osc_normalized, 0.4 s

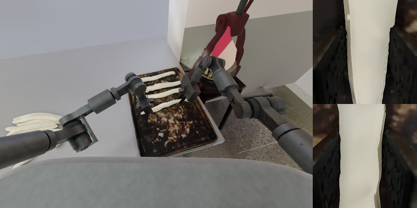R 631 -149 80, -5 30 -95, 99 17 0, 25. L 558 63 66, 9 -20 -97, -92 -38 -1, 25. Base. Camera 63 -2 808, 59 2 -81, 1 -100 -1

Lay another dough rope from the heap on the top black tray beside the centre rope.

[-0.006, -0.016, -0.023, -0.006, -0.005, -0.004, 0.15, 0.000, 0.001, -0.008, 0.000, -0.001, 0.004, 0.17, 0.000, 0.000, 0.000]
